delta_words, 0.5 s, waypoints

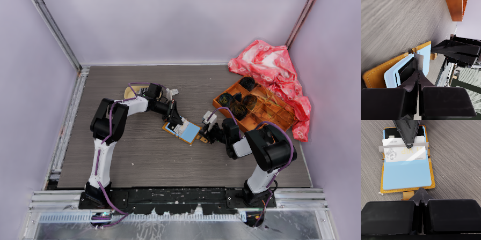R 83 948 466, -74 39 55, 59 -1 80, 0. L -13 939 515, 88 46 -10, 42 -87 -26, 0. Camera 966, -1 87 49, 100 2 0

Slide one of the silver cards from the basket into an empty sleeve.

R right 1 down 2 near 1 tipnear 1 L right 5 down 2 near 4 tipnear 1 tipright 1 close 1
